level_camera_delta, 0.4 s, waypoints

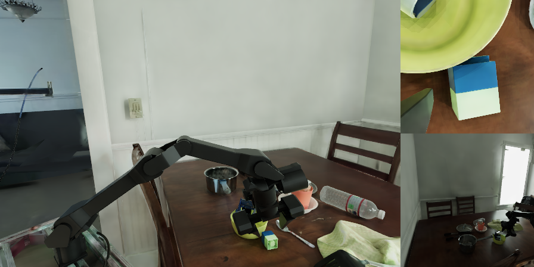R 184 423 585, 21 92 32, 96 -25 9, 66. Camera 478, -1 21 98, 100 4 0

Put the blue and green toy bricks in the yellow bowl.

R501523501496496501496
